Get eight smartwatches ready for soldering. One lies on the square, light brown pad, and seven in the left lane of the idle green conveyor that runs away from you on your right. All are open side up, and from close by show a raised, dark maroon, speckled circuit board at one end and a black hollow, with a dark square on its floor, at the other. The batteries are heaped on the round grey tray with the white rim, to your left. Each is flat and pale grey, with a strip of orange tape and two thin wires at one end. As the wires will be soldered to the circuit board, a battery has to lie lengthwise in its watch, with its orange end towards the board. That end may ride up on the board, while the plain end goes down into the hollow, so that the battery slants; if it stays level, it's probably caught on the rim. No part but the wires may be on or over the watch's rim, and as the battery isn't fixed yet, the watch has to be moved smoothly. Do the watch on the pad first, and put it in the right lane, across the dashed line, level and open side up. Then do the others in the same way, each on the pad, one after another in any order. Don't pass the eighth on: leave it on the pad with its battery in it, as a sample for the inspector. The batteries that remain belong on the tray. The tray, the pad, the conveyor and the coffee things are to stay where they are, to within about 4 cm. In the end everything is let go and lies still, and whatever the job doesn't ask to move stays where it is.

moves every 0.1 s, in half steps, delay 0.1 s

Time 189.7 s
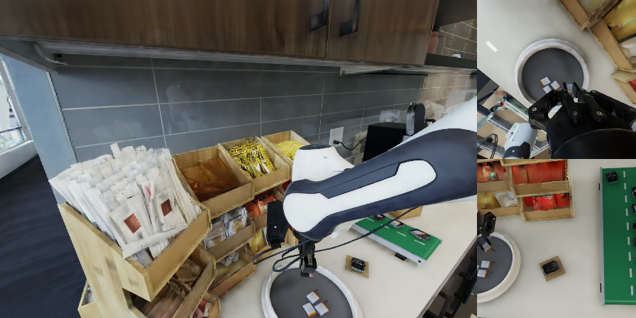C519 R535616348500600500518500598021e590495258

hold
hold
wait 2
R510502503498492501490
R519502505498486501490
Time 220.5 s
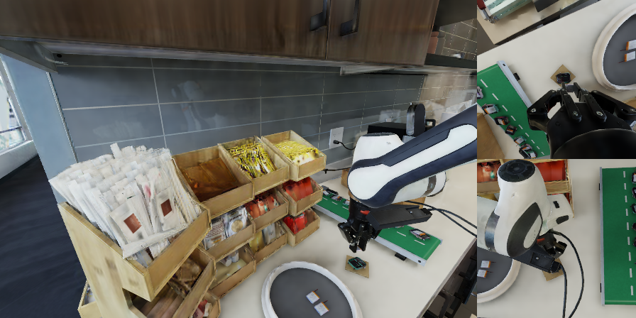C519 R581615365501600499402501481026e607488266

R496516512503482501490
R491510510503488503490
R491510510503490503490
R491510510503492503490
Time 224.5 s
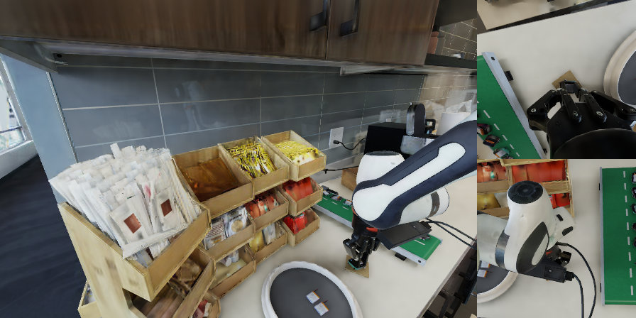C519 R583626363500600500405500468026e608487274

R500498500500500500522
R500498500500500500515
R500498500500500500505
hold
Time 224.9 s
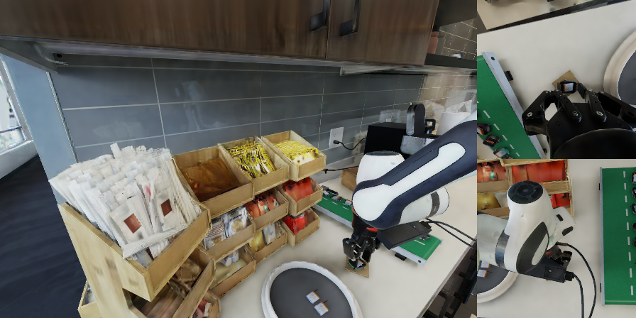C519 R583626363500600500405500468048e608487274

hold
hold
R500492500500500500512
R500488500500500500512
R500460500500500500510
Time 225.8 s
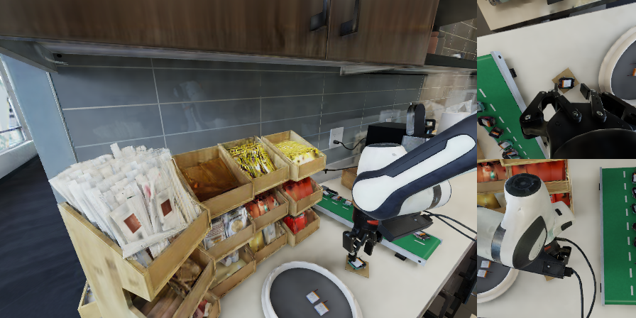C519 R582619363500600500405500468060e609488268

R504384494
R503414492
R505442491
R506468493
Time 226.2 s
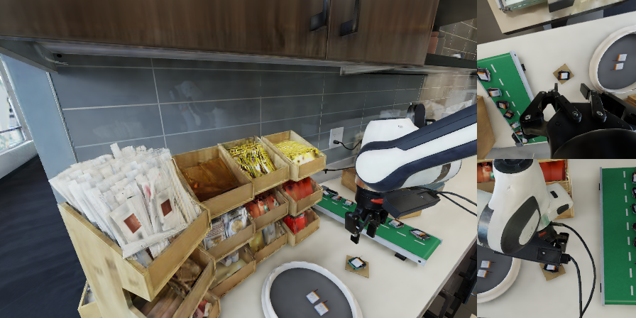C519 R582604364500600502405501467060e609490256

R506484493
R505492496
R503494497
R503494497
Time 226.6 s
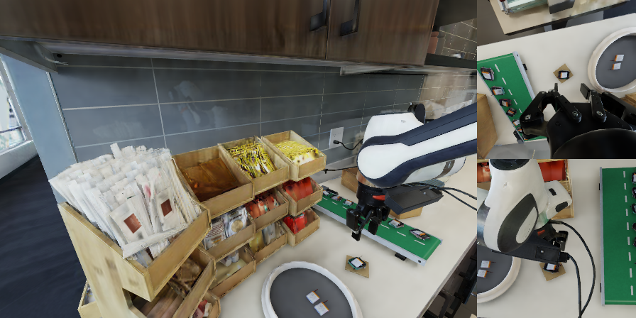C519 R582602363500600502405501467060e609491254

R503494497
R502492499
R503494501
hold
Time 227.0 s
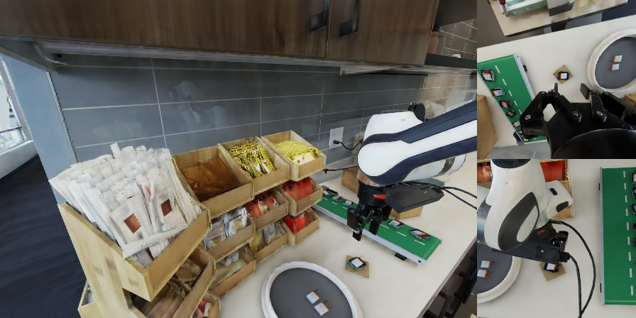C519 R582601363500600500405500468060e609491254

hold
hold
hold
hold
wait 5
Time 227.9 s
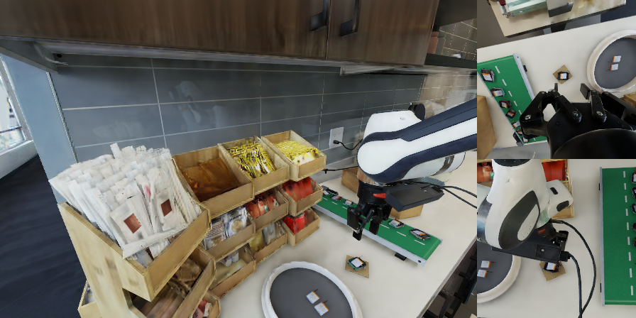C519 R583601362500600499405500468060e609490254

hold
hold
hold
hold
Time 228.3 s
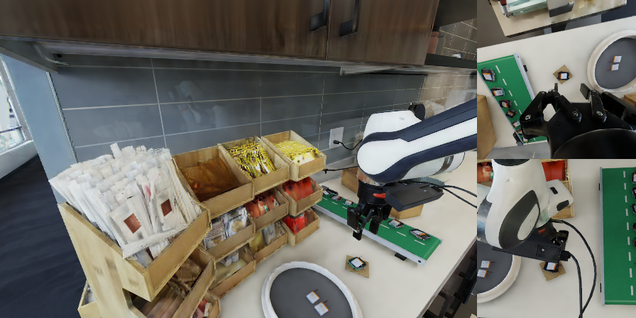C519 R583601363500600500405500467060e609490254

hold
hold
hold
hold
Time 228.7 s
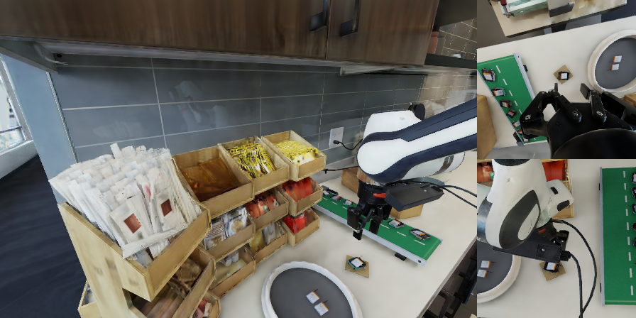C519 R583601363500600500405500468060e609490255

hold
hold
hold
hold
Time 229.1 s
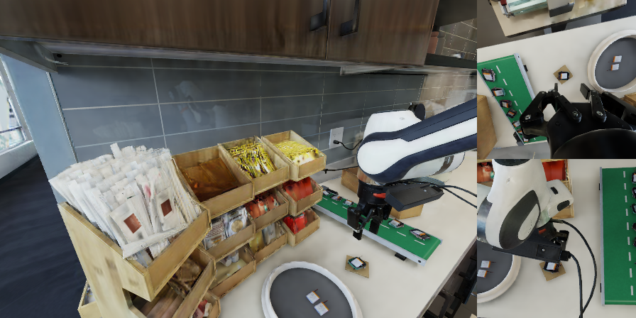C519 R583601363500600500405500468060e609490255

done
